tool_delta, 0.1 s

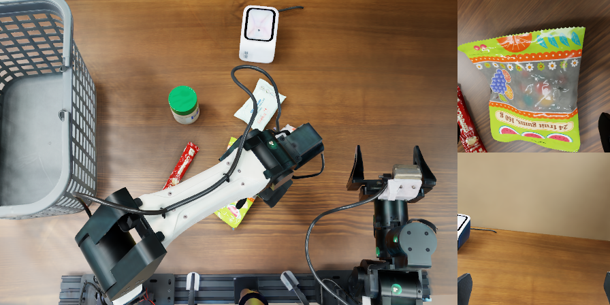R 297 704 219, 7 -1 100, 98 -17 -7, 101. L 42 793 208, -10 96 25, 71 24 -66, 97. Camera 904, -1 95 30, 100 1 0

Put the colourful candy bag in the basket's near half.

R500500500500500500500 L494497494504506496501
